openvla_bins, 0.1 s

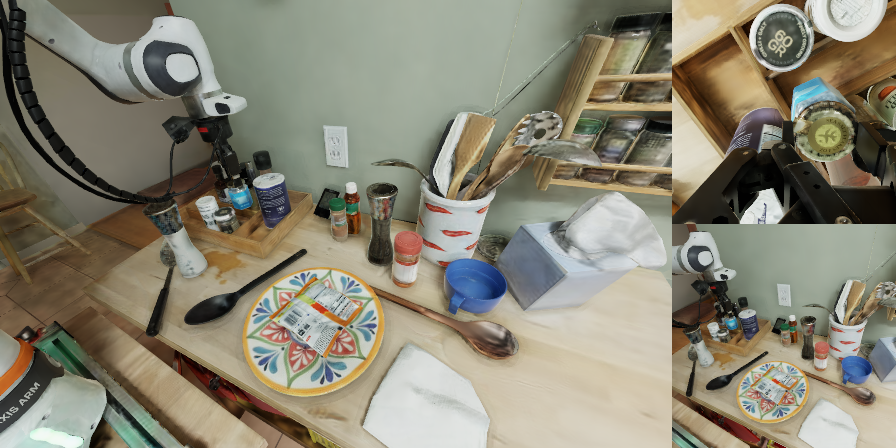R -276 -121 703, 11 80 59, -57 -43 70, 51. Camera 449, -8 -81 -59

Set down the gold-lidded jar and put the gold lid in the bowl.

128 128 128 128 128 128 30
